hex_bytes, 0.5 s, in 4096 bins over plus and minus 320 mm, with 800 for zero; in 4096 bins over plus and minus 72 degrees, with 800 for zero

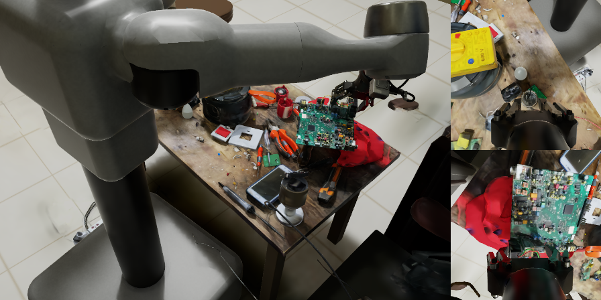R 349 817 926, -14 93 33, -98 -18 9, 74. L -161 869 1099, 8 96 -26, -97 1 -25, 33. Camera 947, 0 73 68, 100 0 0

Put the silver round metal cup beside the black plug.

8008008008008008009F475C7E09037FF7FD7F8FFF
